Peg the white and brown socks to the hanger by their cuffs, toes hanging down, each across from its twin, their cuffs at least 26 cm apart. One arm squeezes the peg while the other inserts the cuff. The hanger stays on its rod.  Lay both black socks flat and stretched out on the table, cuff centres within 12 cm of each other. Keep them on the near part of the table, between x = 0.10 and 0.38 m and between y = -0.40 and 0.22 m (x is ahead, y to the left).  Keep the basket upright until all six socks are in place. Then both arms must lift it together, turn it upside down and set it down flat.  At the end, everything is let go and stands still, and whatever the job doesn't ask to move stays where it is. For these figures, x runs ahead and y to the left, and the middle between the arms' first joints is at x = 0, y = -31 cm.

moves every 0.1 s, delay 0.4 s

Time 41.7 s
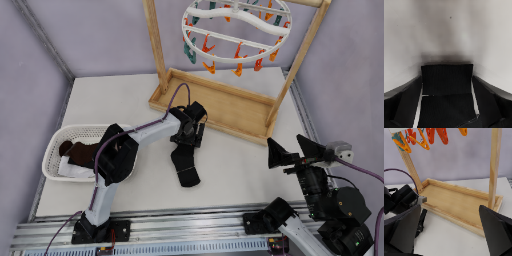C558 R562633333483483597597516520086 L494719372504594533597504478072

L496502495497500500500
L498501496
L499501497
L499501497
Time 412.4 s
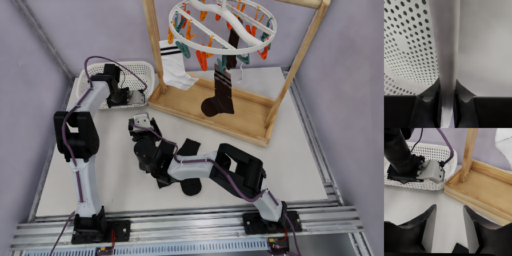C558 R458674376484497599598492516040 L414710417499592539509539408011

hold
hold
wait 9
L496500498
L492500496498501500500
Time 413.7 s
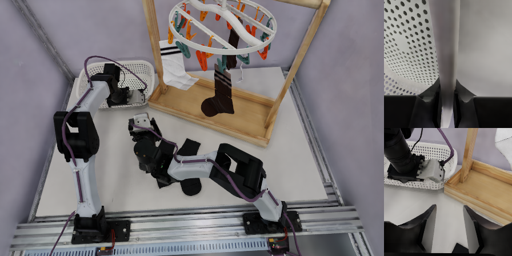C558 R458674376484497599598492516040 L414709418499592540509540409011

L484499491496502500500
L477499486494503500500
L474498476494503500500
L475497467494504500500
L482497456495505500500
L489497450496506500500
L495498464498505499500
L496500465499505499500
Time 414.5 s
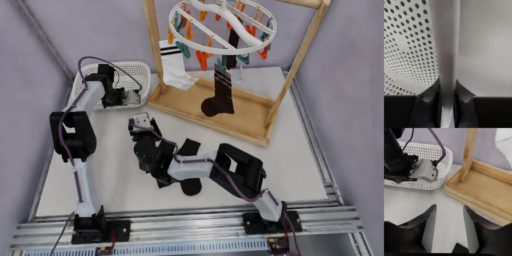C558 R458674376484497599598492516040 L408710416499593537509537408011

L496502465500504499500
L496507465499504500500
L496505460498504500500
L497503461500504500500
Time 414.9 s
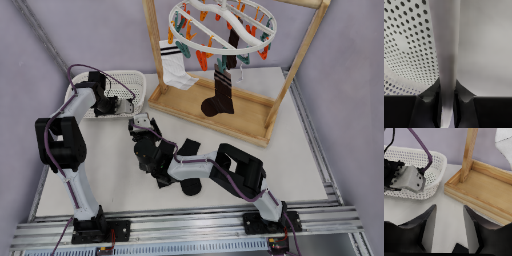C558 R458674376484497599598492516040 L405708403500594534507534406011

L498505462499504499500
L498505457498504499500
L499505457499504499500
L500508457498504499500
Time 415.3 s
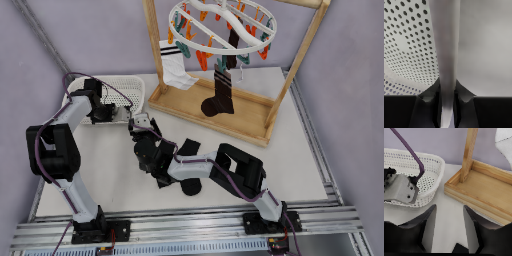C558 R458674376484497599598492516040 L404707393501594535504535406011

L501509453497504499500
L501508454498504499500
L501510456497504499500
L502511453496504499500
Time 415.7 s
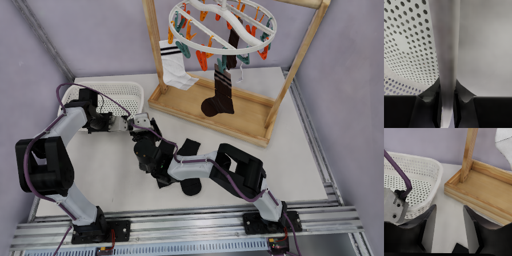C558 R458674376484497599598492516040 L403706381502593536502536407011

L503511452496504499500
L503514455495504499500
L504514452495504499500
L504514451494503499500
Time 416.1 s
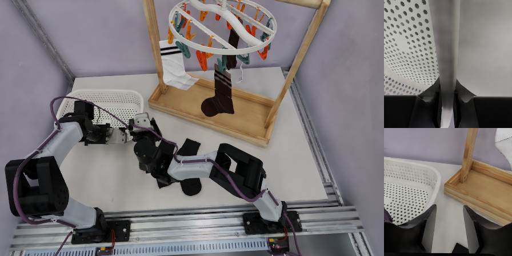C558 R458674376484497599598492516040 L404705370502593537500537407011

L504516455493503498500
L505516451492503498500
L506517448492503498500
L506519454491503498500
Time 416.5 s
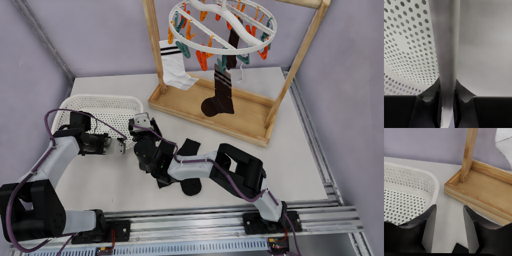C558 R458674376484497599598492516040 L404704359502592540498540408011

L507519452490503498500
L507519457490503498500
L507521455490503498500
L507520462490503498500
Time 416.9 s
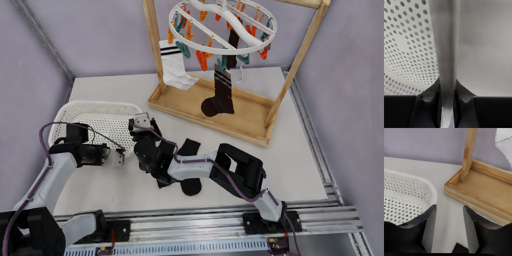C558 R458674376484497599598492516040 L405703348503591542497542409011

L507519466490503498500
L506520470489503498500
L506521469489503498500
L506521470489503498500
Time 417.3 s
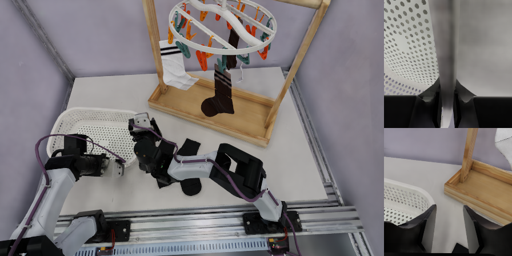C558 R458674376484497599598492516040 L406703340503591542496543410011

L506520472490503498500
L506519474490503498500
L506519475490503498500
L506520475490503498500
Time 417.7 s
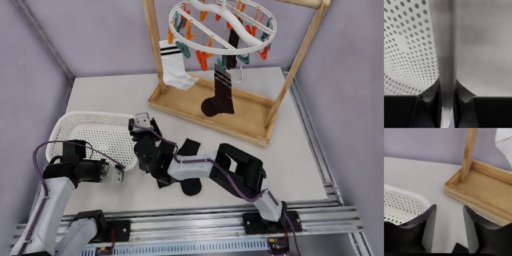C558 R458674376484497599598492516040 L407703335503591542495542409011

L506520477490502498500
L506519480490502498500
L505519483490502498500
L505519485490502498500
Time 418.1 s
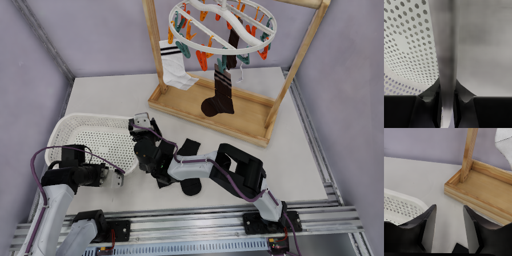C558 R458674376484497599598492516040 L407703332503590543494543410011

L505518485490502498500
L505518485491502498500
L504516487491502498500
L503512490493502499500
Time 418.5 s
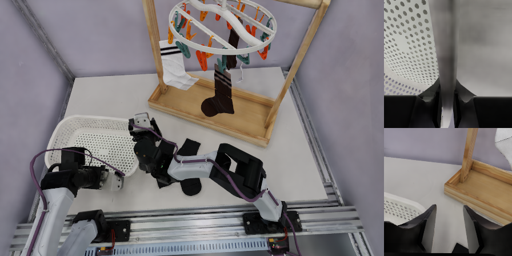C558 R458674376484497599598492516040 L408703330503590543494543410011

L502506496496501499500
hold
hold
hold
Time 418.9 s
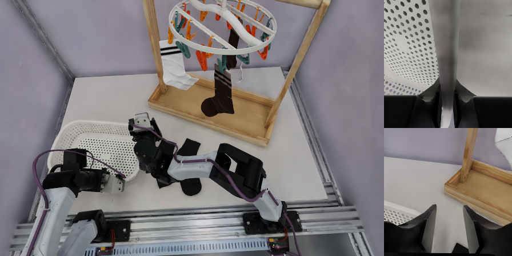C558 R458674376484497599598492516040 L409707327505593537494537407011

hold
hold
R500500500500500500505 L500499501501500500535
R500500500500500500505 L500499501501500500535
